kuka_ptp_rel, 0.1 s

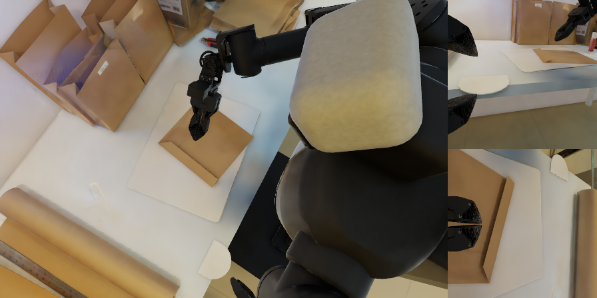R joints -32 -36 53 -95 -5 19 61, 374 -3 75, -12 70 -71, 98 18 0, 0. L joints 78 42 -10 -102 -64 8 54, 31 298 54, 88 -29 -38, -39 5 -92, 56. Camera 137 197 949, 15 -24 -96, -84 -54 0

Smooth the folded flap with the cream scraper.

L: PTP_REL {A1 -6.43, A2 -3.05, A3 -2.17, A4 8.30, A5 -1.03, A6 -1.82, A7 6.52}
L: GRIP(46.1)
